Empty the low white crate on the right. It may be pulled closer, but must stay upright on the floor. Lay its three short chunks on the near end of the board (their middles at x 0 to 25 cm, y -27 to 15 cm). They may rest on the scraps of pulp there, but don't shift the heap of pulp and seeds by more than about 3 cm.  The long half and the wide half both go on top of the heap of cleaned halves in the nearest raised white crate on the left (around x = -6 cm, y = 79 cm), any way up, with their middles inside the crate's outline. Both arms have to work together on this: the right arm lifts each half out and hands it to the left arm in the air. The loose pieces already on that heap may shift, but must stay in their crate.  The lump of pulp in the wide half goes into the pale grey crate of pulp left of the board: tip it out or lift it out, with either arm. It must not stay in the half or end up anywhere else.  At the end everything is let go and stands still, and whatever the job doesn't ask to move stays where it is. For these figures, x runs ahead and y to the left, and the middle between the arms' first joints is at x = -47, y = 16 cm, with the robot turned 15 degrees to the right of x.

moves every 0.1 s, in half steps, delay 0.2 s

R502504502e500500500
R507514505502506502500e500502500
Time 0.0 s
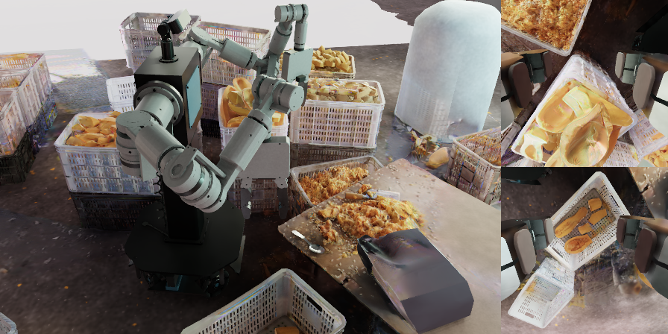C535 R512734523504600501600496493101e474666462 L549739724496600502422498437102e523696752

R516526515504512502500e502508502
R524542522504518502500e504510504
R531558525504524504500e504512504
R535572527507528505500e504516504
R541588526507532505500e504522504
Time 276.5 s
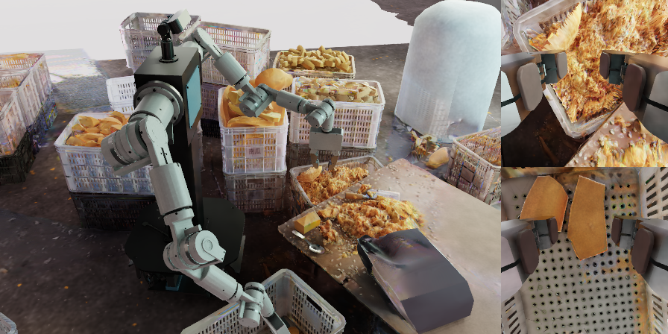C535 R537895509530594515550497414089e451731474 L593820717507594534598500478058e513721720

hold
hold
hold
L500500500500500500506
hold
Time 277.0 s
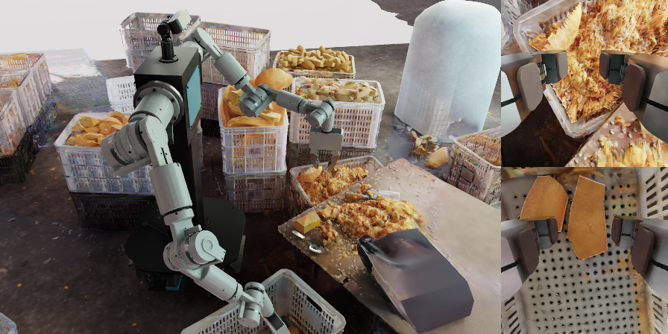C535 R537895509530594515550497414089e451731474 L593820717507594534598500478061e513721720

hold
hold
hold
hold
hold
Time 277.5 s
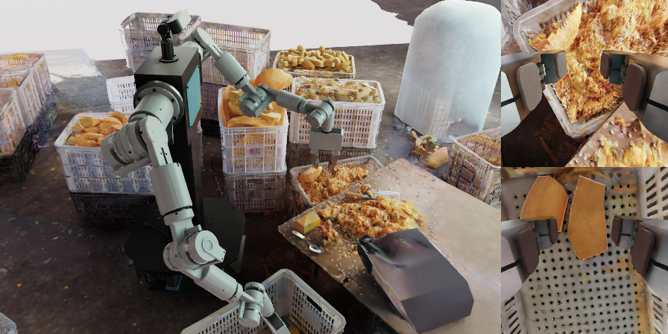C535 R537895509530594515550497414089e451731474 L593820717507594534598500478064e513721720

hold
hold
hold
hold
hold
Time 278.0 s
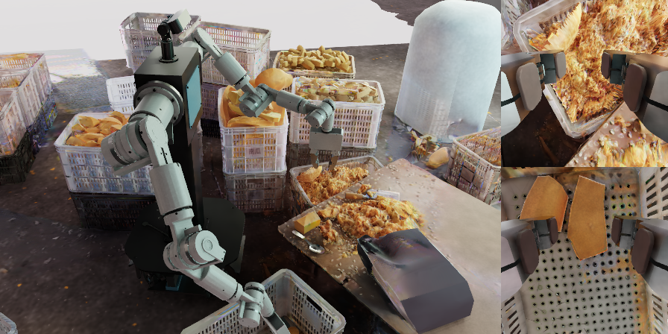C535 R537895509530594515550497414089e451731474 L593820717507594534598500478063e513721720

hold
L500500500500500500505
hold
hold
hold
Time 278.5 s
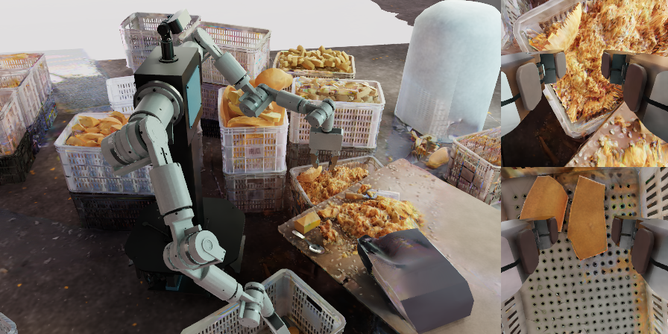C535 R537895509530594515550497414089e451731474 L593820717507594534598500478061e513721720

hold
hold
hold
hold
hold
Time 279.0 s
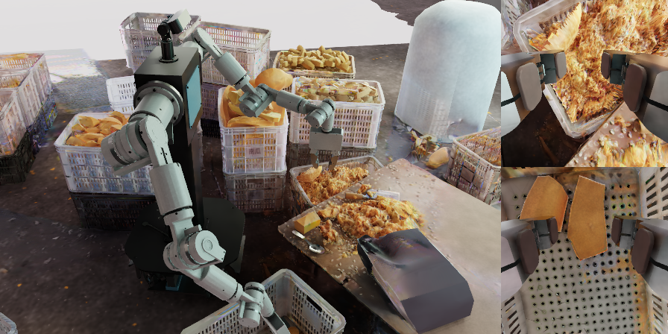C535 R537895509530594515550497414089e451731474 L593820717507594534598500478059e513721720

L500502500500500500505
hold
hold
R502508500
R506514499
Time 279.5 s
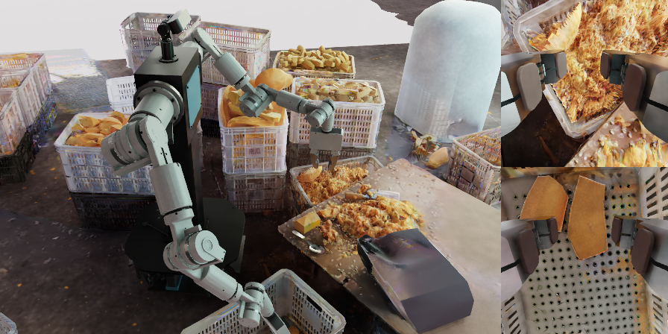C535 R537895509530594515550497414089e451732474 L593820717507594534598500478057e513721720

R510520501
R510524501500502498500
R510524503
R506524503
R509524505
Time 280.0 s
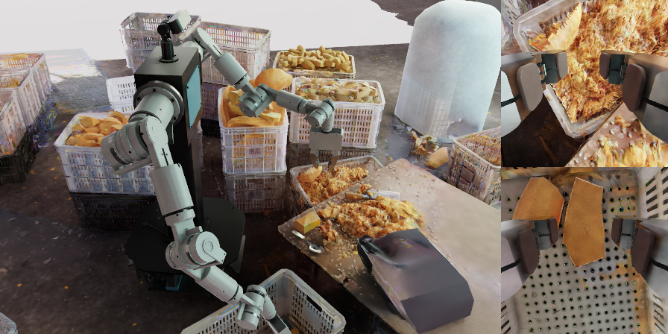C535 R540899509532594515550496414089e452736479 L593820717507594534598500478060e513721720

R509526505
R507526507
R507522507
R505514506 L500500500500500500505
R504514504
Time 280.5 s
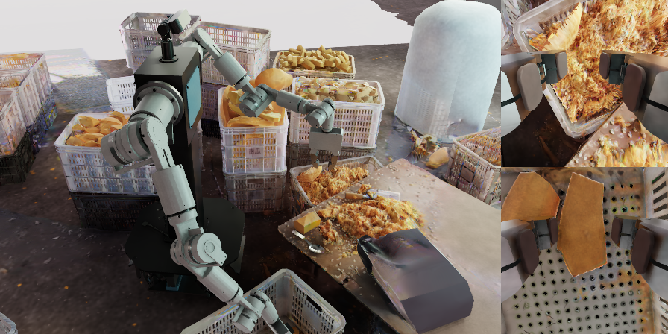C535 R543905510532594514550496414089e453741488 L593820717507594534598500478063e513721720

R505516506
R503510506
R500504502500500500460
R500502500500500500460
R500500500500500500460
